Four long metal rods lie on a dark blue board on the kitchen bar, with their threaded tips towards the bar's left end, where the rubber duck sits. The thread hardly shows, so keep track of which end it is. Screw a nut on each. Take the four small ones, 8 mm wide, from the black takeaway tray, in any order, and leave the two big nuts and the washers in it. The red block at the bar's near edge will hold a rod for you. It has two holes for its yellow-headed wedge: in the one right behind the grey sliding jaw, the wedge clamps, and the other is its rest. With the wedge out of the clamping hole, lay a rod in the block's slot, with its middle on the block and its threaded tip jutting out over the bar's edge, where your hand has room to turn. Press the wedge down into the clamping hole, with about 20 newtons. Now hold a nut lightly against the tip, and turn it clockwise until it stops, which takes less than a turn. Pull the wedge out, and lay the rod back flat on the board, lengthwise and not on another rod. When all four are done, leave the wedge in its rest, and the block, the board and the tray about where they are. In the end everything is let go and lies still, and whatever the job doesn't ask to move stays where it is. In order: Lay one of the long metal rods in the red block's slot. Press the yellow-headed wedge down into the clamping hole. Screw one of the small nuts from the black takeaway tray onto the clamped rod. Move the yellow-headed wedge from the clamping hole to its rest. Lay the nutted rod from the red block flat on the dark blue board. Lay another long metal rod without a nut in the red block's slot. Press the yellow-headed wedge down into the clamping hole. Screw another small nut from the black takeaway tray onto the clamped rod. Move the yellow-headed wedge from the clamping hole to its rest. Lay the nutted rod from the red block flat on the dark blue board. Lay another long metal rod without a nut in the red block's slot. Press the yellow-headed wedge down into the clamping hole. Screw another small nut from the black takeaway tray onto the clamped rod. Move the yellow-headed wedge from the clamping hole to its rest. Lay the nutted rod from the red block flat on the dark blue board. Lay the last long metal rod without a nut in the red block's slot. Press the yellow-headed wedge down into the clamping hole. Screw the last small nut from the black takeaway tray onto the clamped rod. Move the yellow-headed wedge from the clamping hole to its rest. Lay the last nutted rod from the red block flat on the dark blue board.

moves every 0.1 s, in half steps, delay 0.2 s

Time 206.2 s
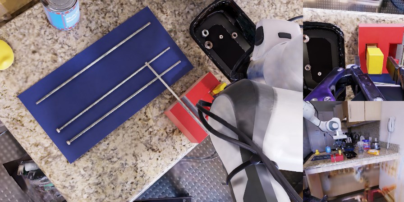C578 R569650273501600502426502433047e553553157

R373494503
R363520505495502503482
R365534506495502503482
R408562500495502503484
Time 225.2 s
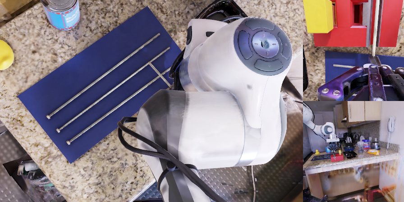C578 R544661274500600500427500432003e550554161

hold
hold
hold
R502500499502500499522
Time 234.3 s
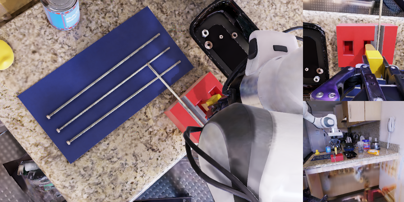C578 R561643264500600500426500433023e550551147

R501522497497500502490
R501534497
R502542499
R502548503
R501552504
R499554503
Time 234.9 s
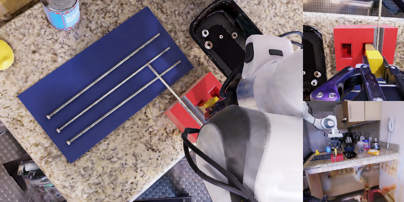C578 R561647264499600499426499433023e550552148

R497558499
R497554499
R497552499
R496542498501498497490
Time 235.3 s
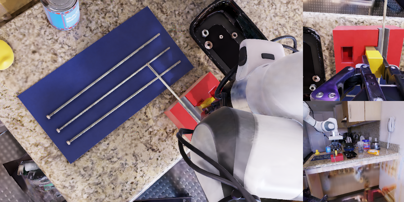C578 R562653264499600500425499433023e551552150

R497538495504498492490
R498536494503498493490
R500534493500498493490
R503540493491498501490
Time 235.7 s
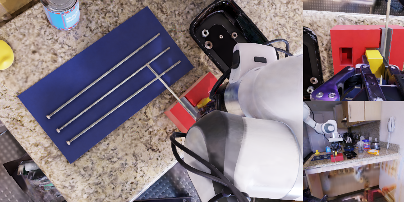C578 R561656264499600502426501433023e551552150

R505546494484498509490
R505552494484498509490
R506560491484496509490
R505564489488496504490
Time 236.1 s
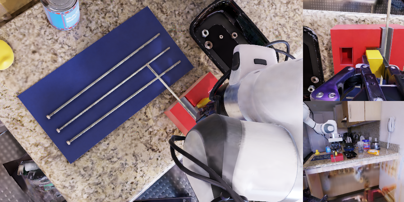C578 R561656265499600503425501434023e551552149

R504568488492496498490
R504568488491496497490
R504568488491496497490
R504544492491496497490
R504520495491496497490
R504520495491496497490
R504520495491496497490
R504520495491496497490
R504520495491496497490
R504520495491496497490
R504520495493496497490
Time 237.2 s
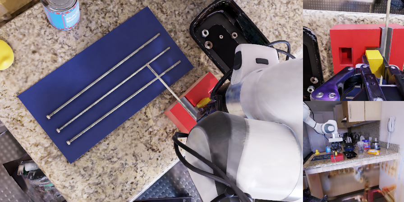C578 R561656264498600502425500434023e551552150

R504520495494498499490
R504520495
R504520495
R504520495
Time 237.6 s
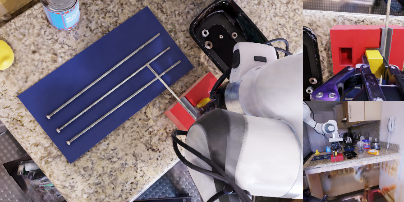C578 R561656264498600501426499433023e551552151

R504520495
R504520495
R504520495
R504514495
R504506495
R504506495496498498525
R504506495496498498525
R504506495497500499525
R503500501499500498518
R504492502502500499509
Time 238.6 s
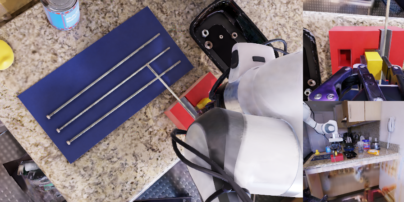C578 R561658264498600499426498433034e551552151

R503486505
R503486505
R502488503
R502490499
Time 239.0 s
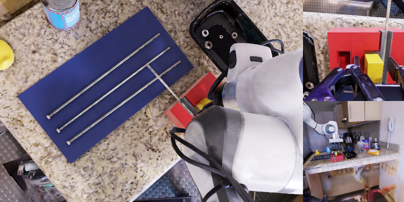C578 R561659264499600498426498432048e551552152

R501494497
R501496494
R501498494
R501500494
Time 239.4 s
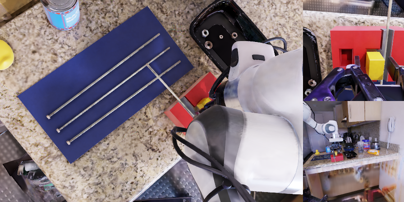C578 R561657264499600499426498432048e551552152

R499474496
R499448496
R503422508500500500474
R508408522500502500474
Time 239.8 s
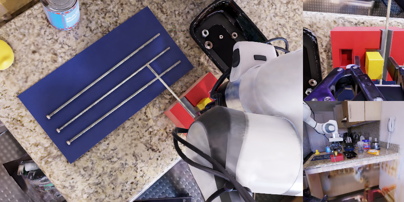C578 R561656264499600499426498432048e551552151

R522440563500504500476
R534478598500508500485
R544514627498508501494
R549538648496510501500
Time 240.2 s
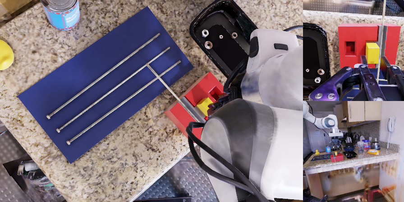C578 R563643267499600500426500433024e551552151

R553548658496510501500
R555548664496510501500
R550552653497508502500
R545556639497508502500
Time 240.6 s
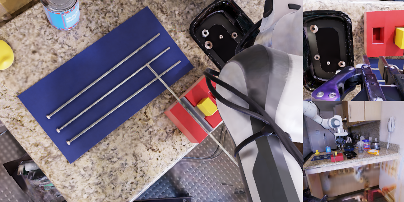C578 R569645284500600501423501437021e554556165

R536564616497506502500
R531570598
R525576582
R522578570
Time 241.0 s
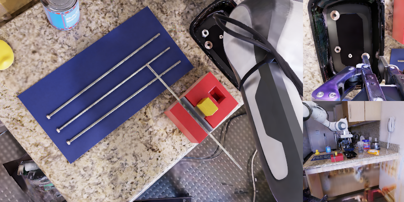C578 R575652300500600500421500439021e558565183

R516558552
R512538538
R508520529
R506510523
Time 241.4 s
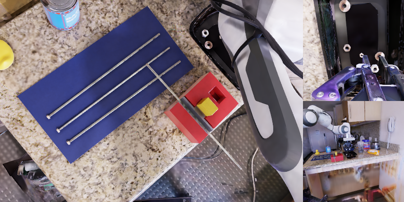C578 R578662307500600498420499439021e560572191

R505508518
R506512515
R505514514
R502512510
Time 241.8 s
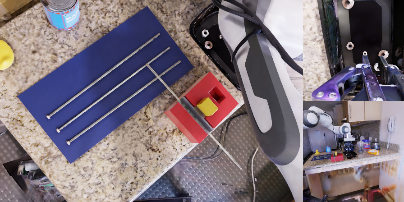C578 R578662309500600499420500439021e560573193

R498508508
R496502505
R496498501
R497496499
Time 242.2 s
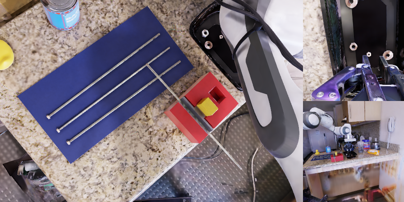C578 R579664310500600499420499440021e561575194

R499496498
R498498497
hold
hold
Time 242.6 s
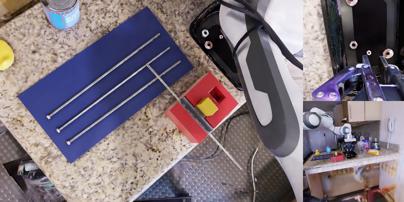C578 R579664311500600499420499440021e561575195

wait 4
R501516497500488500500
R500530500500478500500
R501538502502472499500
R504540502502474499500
R507538503502478499500
R507534503500482500500
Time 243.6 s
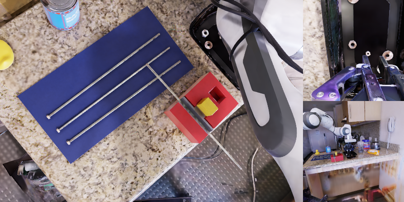C578 R578666311499600499425499434021e561575195

R508530504499486498500
R506528505501488497500
R505528507501490497500
R505528507502490499500
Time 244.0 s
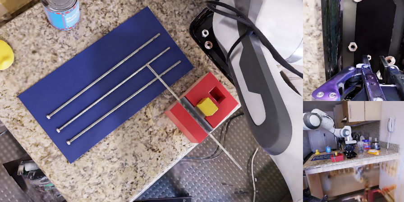C578 R578670310499600499429499430021e562576195

R506522505502492499500
R506516505502494499500
R506510505500494500500
R505508504499494498500
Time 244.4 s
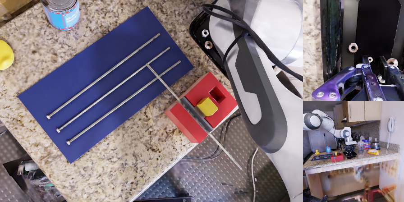C578 R578673311499600500430499428021e562576196

R505508504499494498500
R505508504
R505508504
R503506505
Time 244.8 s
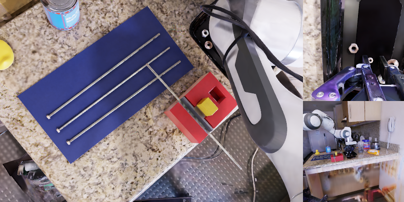C578 R578673311499600499431499428021e562576196

R503502505
R502500506
R502498506
R501498504
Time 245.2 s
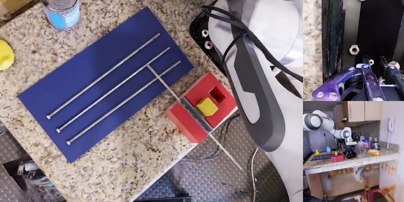C578 R579674310500600499432499426021e562577196

hold
hold
hold
hold
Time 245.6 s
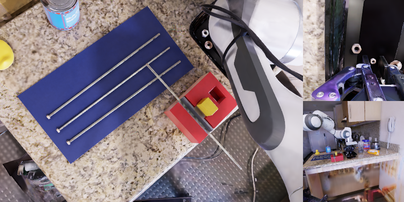C578 R579674311500600499432500426021e562577197

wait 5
R501500497500500500478
R501500497500500500478
R501500497500500500480
R501500497500500500489
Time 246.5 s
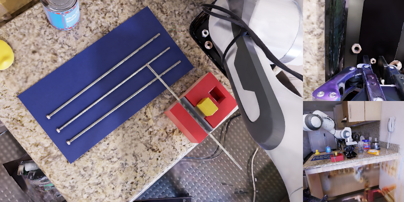C578 R579674311500600499432499426015e562577197

R499500498500500500494
R499500498500500500494
R499500498500500500494
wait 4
R501492497
R501484497
R501444497
R499402498
R500362490505504504494
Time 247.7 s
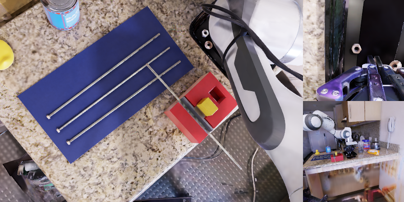C578 R579674311500600499432499426006e562577196

R501338480510510508494
R505374443520528522494
R500422440520530525494
R503464403529544538494
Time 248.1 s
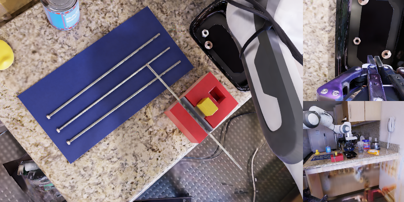C578 R580656311499600502431501428006e562572191

R503492378535556551494
R505502353540566565494
R512502331539570570494
R517498321536570573494
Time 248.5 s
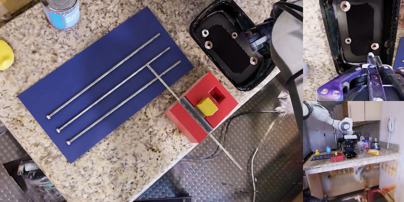C578 R581648301480596517418493443006e562562176

R517496321532568575494
R517494328530564579494
R514492334525558585494
R511488339524552591494
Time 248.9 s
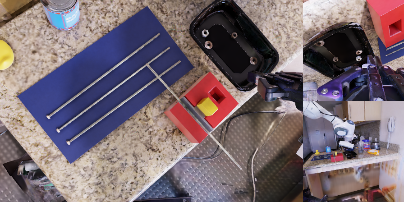C578 R584649279454578543412465470006e559553155

R513484347522546594494
R516480355521542597494
R518482361518534597494
R523484368516528596494
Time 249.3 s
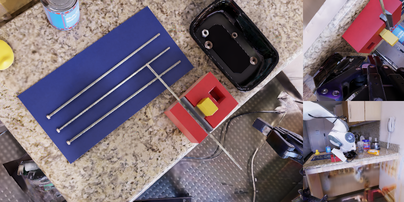C578 R586650254437548561432428486006e558551143

R529498387512520577494
R536514407508516560494
R536528422505510543494
R533536424504504531494
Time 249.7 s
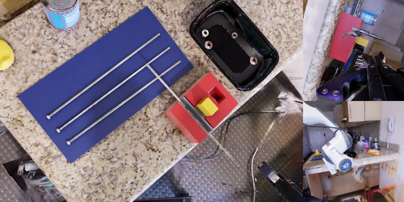C578 R588648232431513571469406487006e564552142

R525530449503502518494
R524518471501502509494
R520508491
R516500499
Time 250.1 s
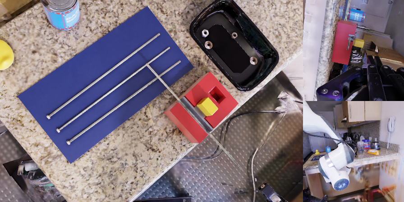C578 R590652222432501573484402487006e573554147

R515498497
R513498498
R512500496
R509502499
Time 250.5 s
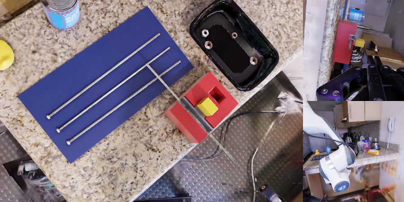C578 R591653221432500573485402486006e574555148

R504504499
hold
hold
hold
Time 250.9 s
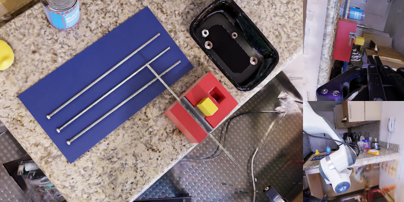C578 R593653221432500574485402486006e575555149

hold
hold
hold
R487518516e509506516
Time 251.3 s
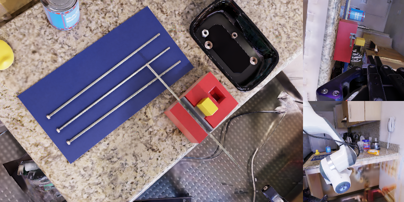C578 R592653221432500573485402486006e576555150

R459558546e524518549
R443578559e531524566
R453572552e527522557
R471552535
R494528519498506501494
